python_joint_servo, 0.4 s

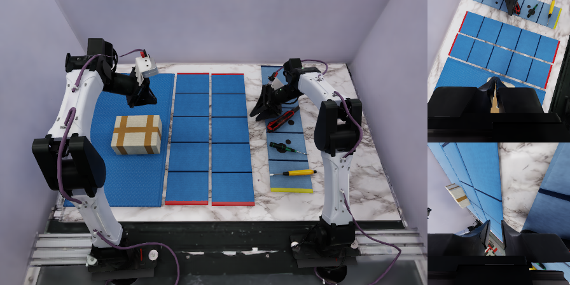R joints 3 140 118 -56 -44 17, 469 -154 56, 9 70 -71, -13 -69 -71, 27. L joints 0 113 111 -66 52 63, 434 201 214, 22 -78 -59, -96 -28 1, 0. Camera -94 40 851, 49 -3 -87, -6 -100 0
right.servo_j([0.060, 2.447, 2.051, -0.974, -0.762, 0.302])
right.gripper.move(0.027)
left.servo_j([0.006, 1.980, 1.943, -1.151, 0.907, 1.098])
left.gripper.move(0.000)

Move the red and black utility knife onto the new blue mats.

right.servo_j([0.038, 2.271, 1.962, -1.007, -0.479, 0.561])
right.gripper.move(0.041)
